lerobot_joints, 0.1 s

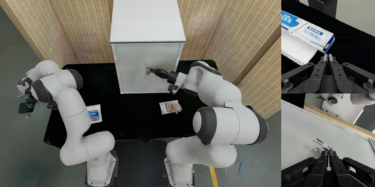R joints 12 -16 -17 -154 102 106 60, 461 -71 372, 40 92 0, -37 16 92, 2. L joints 21 43 26 -99 -12 92 148, 330 575 71, -54 -46 -70, -65 76 0, 4. Camera -194 2 1182, 52 0 -86, 1 -100 1
{"right_j1.pos": 11.8, "right_j2.pos": -15.9, "right_j3.pos": -16.8, "right_j4.pos": -154.3, "right_j5.pos": 101.8, "right_j6.pos": 105.6, "right_j7.pos": 59.8, "right_grip.pos": 3, "left_j1.pos": 20.9, "left_j2.pos": 42.7, "left_j3.pos": 25.9, "left_j4.pos": -99.0, "left_j5.pos": -12.0, "left_j6.pos": 92.1, "left_j7.pos": 148.0, "left_grip.pos": 4}

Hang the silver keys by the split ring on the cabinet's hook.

{"right_j1.pos": 12.7, "right_j2.pos": -13.6, "right_j3.pos": -16.2, "right_j4.pos": -152.7, "right_j5.pos": 103.5, "right_j6.pos": 105.9, "right_j7.pos": 57.9, "right_grip.pos": 1, "left_j1.pos": 20.9, "left_j2.pos": 42.7, "left_j3.pos": 25.9, "left_j4.pos": -99.0, "left_j5.pos": -12.0, "left_j6.pos": 92.1, "left_j7.pos": 148.0, "left_grip.pos": 4}
